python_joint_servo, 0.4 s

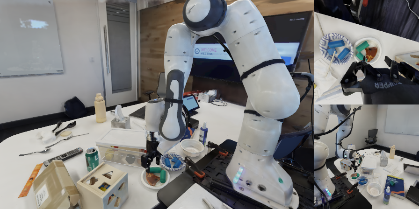R joints 18 32 3 -150 -15 181 25, 351 166 90, -3 3 -100, -15 99 3, 73. Camera -93 579 633, 68 -65 -33, -68 -73 4
arm.servo_j([0.306, 0.552, 0.045, -2.622, -0.262, 3.152, 0.443])
arm.gripper.move(0.073)

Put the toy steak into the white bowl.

arm.servo_j([0.339, 0.627, -0.006, -2.617, -0.294, 3.243, 0.395])
arm.gripper.move(0.072)
